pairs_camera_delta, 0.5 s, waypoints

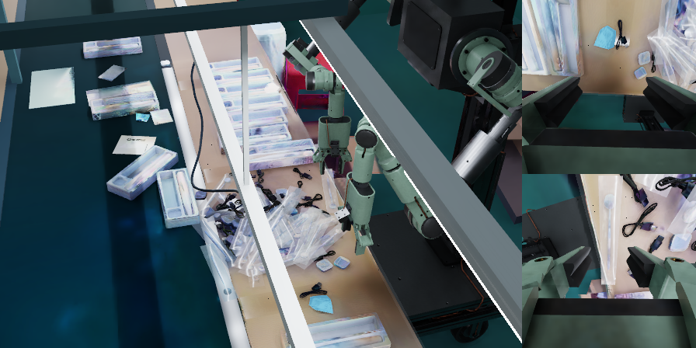R 229 -13 2116, 1 80 61, -100 4 -4, 48. L 238 177 1691, -2 79 61, -28 -59 76, 75. Base. Head -15 54. Camera 1363, 0 -80 -61

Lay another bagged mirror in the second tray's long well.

R: position x=-1 y=+28 z=+15 grip=-16 | L: position x=+0 y=+0 z=+0 rotation rx=-0.1 ry=-0.1 rz=-0.1 | base forward=+0 left=+0 turn_left=+0.0 | head pan=+0.0 tilt=-0.1
